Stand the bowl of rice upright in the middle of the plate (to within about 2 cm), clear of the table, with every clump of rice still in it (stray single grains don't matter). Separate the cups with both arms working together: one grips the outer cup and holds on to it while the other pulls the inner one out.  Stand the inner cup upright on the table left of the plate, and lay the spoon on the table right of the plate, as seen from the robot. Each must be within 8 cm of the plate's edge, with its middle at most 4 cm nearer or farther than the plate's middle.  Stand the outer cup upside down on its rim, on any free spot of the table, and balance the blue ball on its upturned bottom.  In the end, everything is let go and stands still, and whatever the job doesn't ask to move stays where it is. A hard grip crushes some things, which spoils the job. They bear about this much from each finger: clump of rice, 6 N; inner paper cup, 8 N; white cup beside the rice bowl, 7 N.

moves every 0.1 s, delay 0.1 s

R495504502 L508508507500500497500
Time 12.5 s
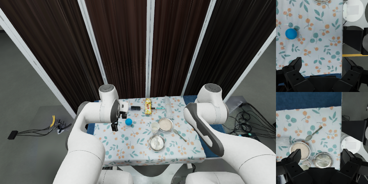C549 R582698355501600501500501400085e581614236 L460699356501600498497498400085e455614240

R491508505500499500500 L517516514500499494500
R486513508 L523523519500499492500
R485514509500499500500 L523523519501499492500
R485513508500498500500 L523520519501499492500
R491507504 L514512511501499495500
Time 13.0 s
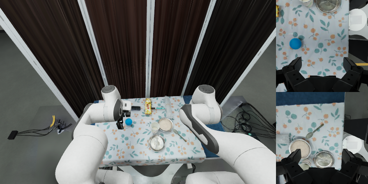C549 R577702357502600501502501400085e581613239 L468707363511599499498499400085e454610249

R491508505 L514513512500499495500
R488511507500499501500 L519514515501499493500
R482516509 L525523520501499492500
R489510506 L515516513500500495500
R491508506500499500500 L514512511500500494500
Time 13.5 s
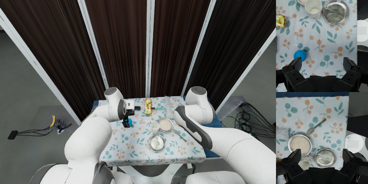C549 R570708360501600500504500400085e581610246 L478717372523597500501500400085e453607263

R488510507500498500500 L518513513501499491500
R482515509 L525523518501498490500
R489510507 L516517512500499494500
R490508507500498501500 L516512510501499492500
R486511508 L520514510501498488500
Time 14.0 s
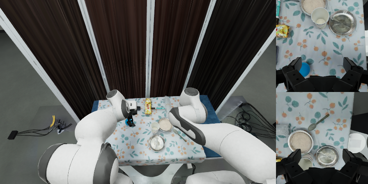C549 R564713363501600501507500400085e580608253 L487724378535594502503501400085e455606276

R482516509500498500500 L522522511501498488500
R480518511 L521523510502498487500
R479518512500498500500 L523516509502498483500
R475521513499497501500 L521517503502497480500
R475523514499498501500 L519518500502497481500
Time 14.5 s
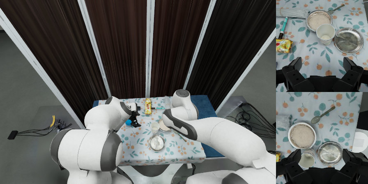C549 R554722368501600500511500401085e579606263 L498734382558581506508502400085e457607288

R476521514500498500500 L518513498503497482500
R476520513501497500500 L517512497502498482500
R475521513500497500500 L515514497502497482500
R476521514 L514515498502497481500
R478520514500498500500 L514513497502497482500
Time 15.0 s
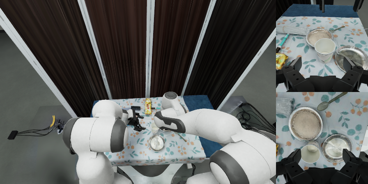C549 R541733373500600500516500401085e575606279 L507741380581557513514502401085e460610302

R480517512 L513510498502498485500
R486513507500499500500 L509508500502498490500
R489510507500498500500 L509506500501498491500
R491509507 L508506499501498491500
R491508505 L507507499501499491500
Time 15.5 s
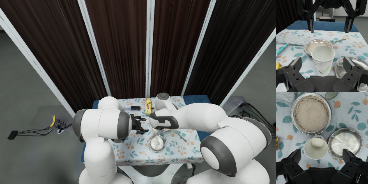C549 R532740378500600500519500402085e572609291 L513746379591537518518501402085e462616314

R492507504 L505506499501499493500
R494505504500499500500 L505504500501499495500
R497503503 L503502500
R497504502 L503502500500499497500
R496504503 L504502500500499495500
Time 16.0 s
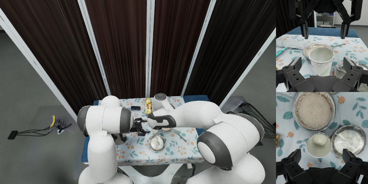C549 R529743379500600500521500402085e571610295 L515748378594527519520500402085e463620321

R494506503 L505505499501499494500
R494505503 L504505500501500496500
R497503502 L502502501
hold
hold
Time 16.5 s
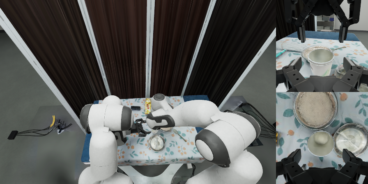C549 R527745380500600500521500402085e571611297 L516749378596521520521500402085e463623325

hold
hold
R501504502500499500460 L508508502
R501507502500499500460 L515516504
R502509502500500500460 L523525507
R501508502500500500460 L524527508
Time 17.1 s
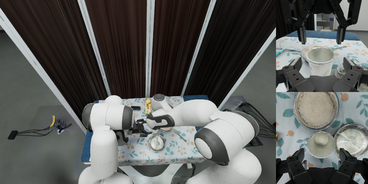C549 R528746380500600500521500402073e571611299 L519752378596521520520500402085e464625327

R501507501500500500466 L520520508
R500507501500500500475 L516514506
R501507500500500500484 L514508505
R500506500500500500493 L514506504
R500506500 L514505504
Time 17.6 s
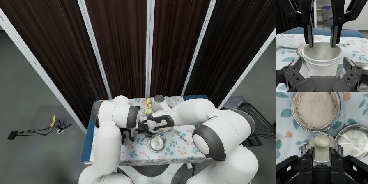C549 R528750381500600500521500402030e570612302 L529761381596521520520500402085e470633334

R500507500 L513505504
R500507500 L508504502
R500507500 L503502501
R500503500 L500501501500499500481
L500501501500499500481
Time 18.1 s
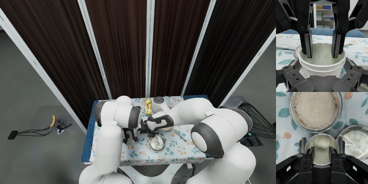C549 R528753381500600500521500402031e570613304 L534762382596521520520500402085e472634335

L500501500500500500484
L500501500500500500493
R500500500500500500512
R500500500500500500512
R500500500500500500509
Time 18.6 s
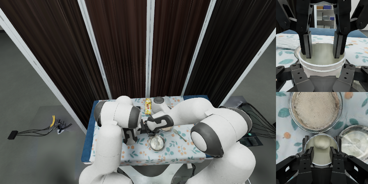C549 R528754381500600500521500402038e570613304 L534762383596521520521500402066e472634335

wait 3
R500495499
R500489499
R500477499
R500470499
R500468499
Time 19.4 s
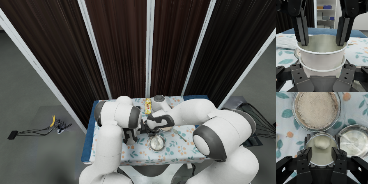C549 R528747381500600500521500402042e570612300 L534762383596521520521500402066e472634335

R500473499
R500480499
R500484499
R500488500
R500490500
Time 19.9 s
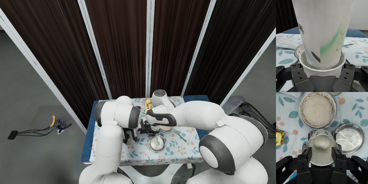C549 R528735381500600500521500402042e572609292 L534762383596521520521500402066e472634335

R500492500
R500492499
R500492499
R500492499
R500492500
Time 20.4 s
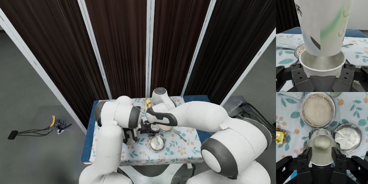C549 R528731381500600500521500402042e572608289 L534762383596521520521500402066e472634335

R500494500
R500497500
hold
hold
hold
R499500487
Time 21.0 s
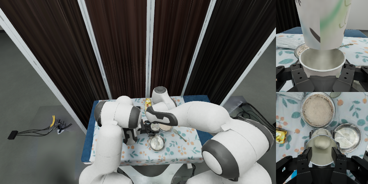C549 R528729381500600500521500402042e573608287 L534762383596521520521500402066e472634335

R498500474
R497499464
R497498464
R497500466
R496502466 L496492503
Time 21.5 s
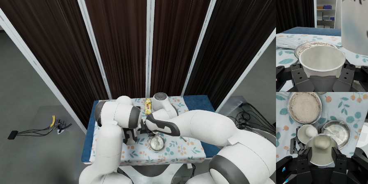C549 R527729367500600499522499402042e574606276 L534762383596521520521500402066e472634335

R494502466 L491484507
R493502467 L488478508
R486506476 L483475508
R478512483 L480475510
R473515487 L477473513
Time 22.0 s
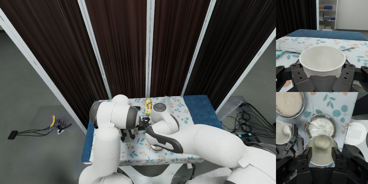C549 R523731351500600500522500402042e575606265 L528754387595522521521500402066e469629331

R484510492 L485482507
R483509501 L485485507
R477513507 L482484510
R469519508 L473477517
R481513506 L482484509
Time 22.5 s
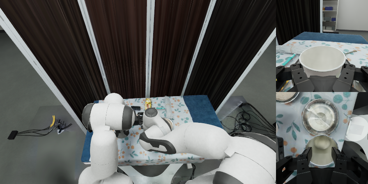C549 R511738349499600499522499402042e571607274 L518745394595522521522500402066e464625326

R483510507 L490490504
R477513507 L492491505
R471518507 L486488508
R481521507 L490491504
R491520506 L498497498
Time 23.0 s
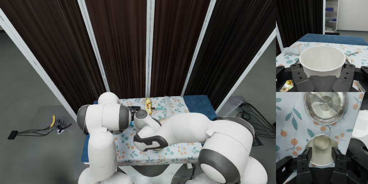C549 R499746351499600499522499402042e566609289 L511739398595522521522500402066e461622324

R495520502 L503500497
R497518501
R500511502
R500507501
R499504500
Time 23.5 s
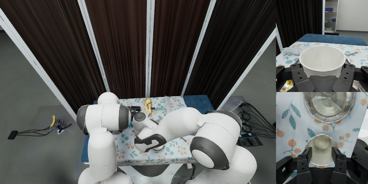C549 R498754352500600499521499402042e563612298 L511739398596521520521500402066e461622324

R499502500
R500501501501500500493
R500500501501500500493
R499501500500500500495
hold
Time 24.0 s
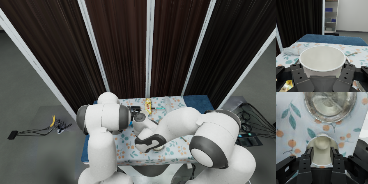C549 R498755352500600500521500402035e563613299 L511739398596521520521500402066e460622324

R500494500
R500500500
R500500500
R500503499
hold
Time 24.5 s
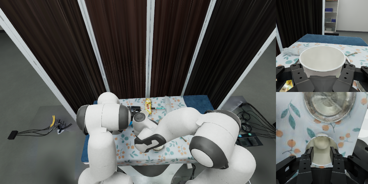C549 R498755352500600499521499402035e563612298 L511739398596521520521500402066e460622324

hold
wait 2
R500487501501495501500 L500500500492498499500
R500475500502490503500 L500500500485497497500
R501465501503486504533 L500500501473494495500
R503465500503483504533 L500500501463492493500
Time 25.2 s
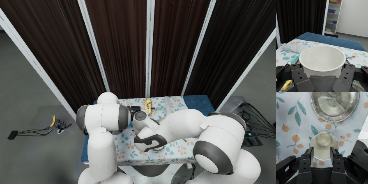C549 R497750353497600501529502404035e564611294 L511739397596521520523488403066e460622324

R503469503502482505530 L500500501458491492500
R503471504502482505522 L500501501454490492500
R503471505502482505513 L500501501453490492500
R503471504502481505505 L501500501453490492500
R503473506502481505500 L501499501453490491500
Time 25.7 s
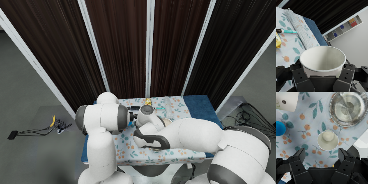C549 R498731355487599505562512422068e570607277 L511739397596521521528414458066e459622324

R504475509503482505500 L500500501453490492500
R506481515503482505500 L500500501453490492500
R508484518502482505500 L500500501452490492500
R510490524502482505500 L500500501452490491500
R511493528502481505500 L500500501453490491500
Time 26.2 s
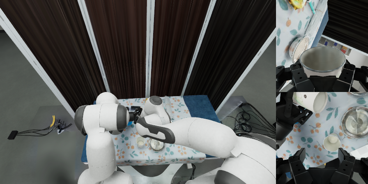C549 R501720363477597504583522449068e573606273 L511739397596521520509413549066e459622324

R511497531502481506500 L500500502453490491500
R511497532502481506500 L501500501453490492500
R506498519501490503500 L500501502474494496500
R506498518501490503500 L500501502479496497500
R508497523503483504500 L500500501470493494500
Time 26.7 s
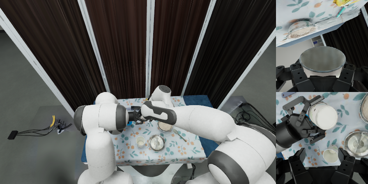C549 R507718377469595500592530476068e573607282 L511739397596521520487469594066e458622324

R508497521501490504500 L500500501481496496500
R510499523500490503500 L500500501490498498500
R506497522503483504500 L500501501489498498500
R506497520501489503500 L501501501493498499500
R510499523501490504500
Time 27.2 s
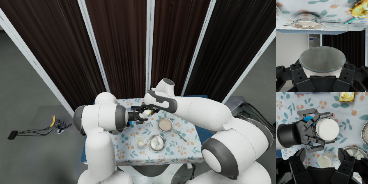C549 R510716387464593496593536500068e573608289 L511739397596521520480499598066e458622324

R507498521503485504500
R506498519501490503500
R502509512500495502500
R492516503501496501500
R491518503501497501500
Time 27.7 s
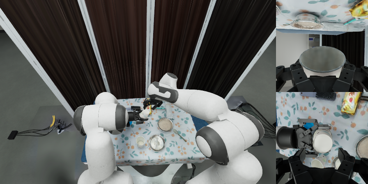C549 R514718397460591492590541517068e572611298 L511739398596521521479500598066e458622324

R497511504
R497507503
R496507500
R495509500
R496509500
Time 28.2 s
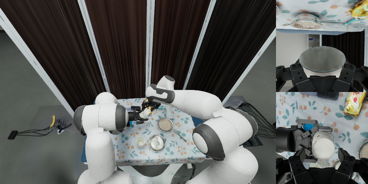C549 R512723397460591491589541519068e571612302 L511739398596521521479500598066e458622324

R496507500
R496507500
R496507500
R498504500
R499502500
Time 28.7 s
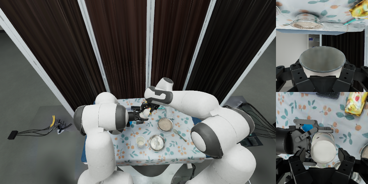C549 R510727397460591491589541519068e570613304 L511739398596521521479500598066e458622324

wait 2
R501501501
R502501502
R502501502
hold
R499501501500499500484
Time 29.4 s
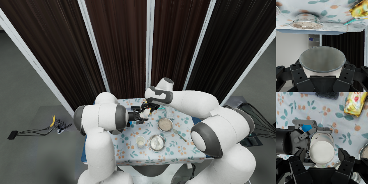C549 R511727397460591492589541519068e570613304 L511739398595521521479500598066e458622324

R499501501500499500484
R499500501499500500488
R500500500
R499503500
R498508499
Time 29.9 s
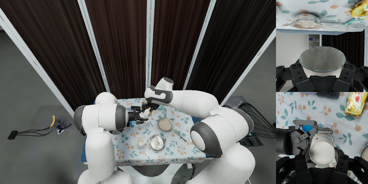C549 R510727398460591491589541519052e570614305 L511739398595521521479500598066e458622324

R496510499
R495510500
R497505500
R498503500 L501498500
R498502499 L501498500500501499519
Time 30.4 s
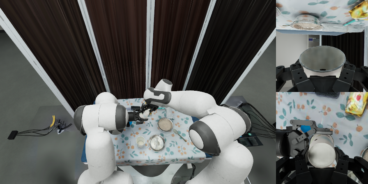C549 R509730398460591491589541519052e569614306 L511739398595522521479500598066e458622324

R499501500 L499500499500500500519
L498501499500500500516
L499501499500500500507
L490498498
L481496496
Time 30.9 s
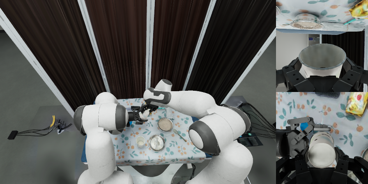C549 R509731397460591491589541519052e569614306 L511739398596521521479500598085e457622324

L472491495
L472489493
L478486494
L483485496
L488485497
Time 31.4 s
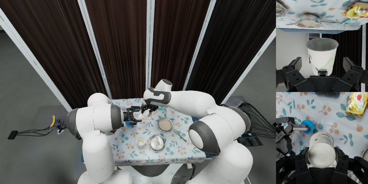C549 R509731397460591491589541519052e569614306 L498734395596521521479500598084e453619320

L490489497
L492492497
L493494497
L494494498
L495494498
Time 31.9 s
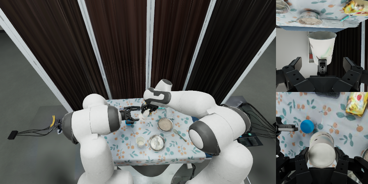C549 R509731397460591491589541519052e569614306 L494729394596521521479500598084e452617316

L495494498
L495494498
L494495498
L496497499
L499499499
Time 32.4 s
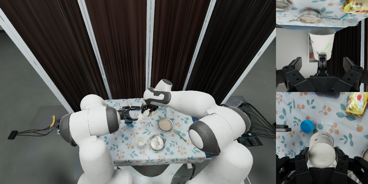C549 R509731397460591491589541519052e569615306 L491726394596521521479500598084e451616314

hold
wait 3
R500509497501500495500 L498501500501503504500
R500518495502500491500 L497502501503506508500
R500529491504500485500 L494504503505509512500
R501533491504500482500 L494506503506510513500
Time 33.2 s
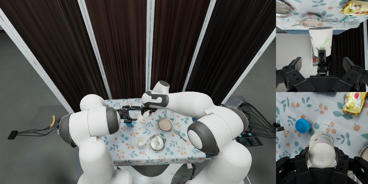C549 R509736396468594493592533520052e567615307 L491727394595528515485496599084e451615313

R503534491504501480500 L493508502506511514500
R503533492504501481500 L493506502506511514500
R503529495504500485500 L492506502506511514500
R503525496503500490500 L492506503506510514500
R502519500501500496500 L493507502506511514500
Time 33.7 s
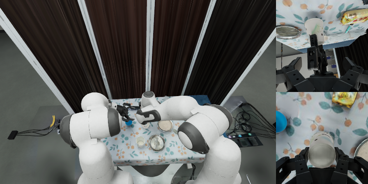C549 R509751391496600499598504521052e560619310 L487730395588548502506485599084e453614311

R502517501 L493506502506511514500
R501512502 L493506503506511514500
R500509501 L492507503506510515500
R499503500 L493507503506511515500
L493506502506511514500
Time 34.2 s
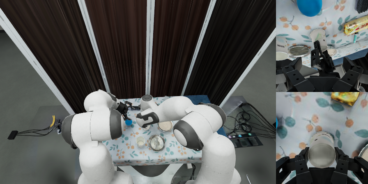C549 R510760391500600500598500521052e557622314 L483734396569572492533478592084e456613309

R499499500500500500520 L492506503506511514500
R500500500500500499520 L492506503507510514500
R500500500500501499517 L493505503506510514500
R500500500500501500508 L493506501506510514500
R500486500 L492506502506511515500
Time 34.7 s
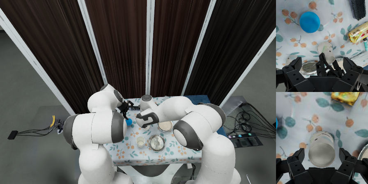C549 R510760391500600500598500521072e557622314 L480736397549587490554479582084e458612307

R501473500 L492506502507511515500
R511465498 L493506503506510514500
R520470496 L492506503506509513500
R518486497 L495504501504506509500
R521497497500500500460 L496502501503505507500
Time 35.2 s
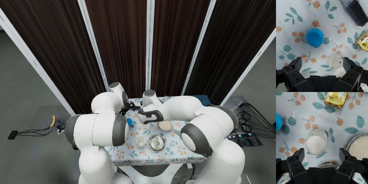C549 R515747392500600501598500521072e562616307 L475739399521597493574489566084e460612305

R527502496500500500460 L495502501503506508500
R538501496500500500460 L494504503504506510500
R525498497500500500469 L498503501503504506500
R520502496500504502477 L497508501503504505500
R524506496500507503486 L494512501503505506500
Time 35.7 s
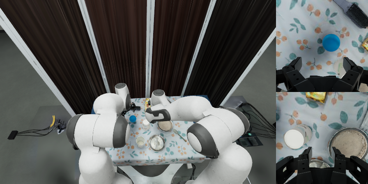C549 R528747391500600500598500520037e567614304 L474741399508600496581495559084e461612305

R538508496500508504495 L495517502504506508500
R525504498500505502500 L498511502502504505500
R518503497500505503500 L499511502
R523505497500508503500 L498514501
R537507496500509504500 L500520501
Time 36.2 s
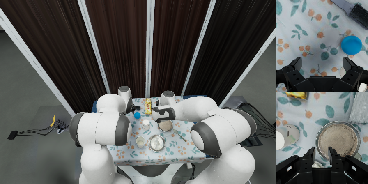C549 R542750390495600500600506507028e571613303 L472747399500600499585500553084e463613307

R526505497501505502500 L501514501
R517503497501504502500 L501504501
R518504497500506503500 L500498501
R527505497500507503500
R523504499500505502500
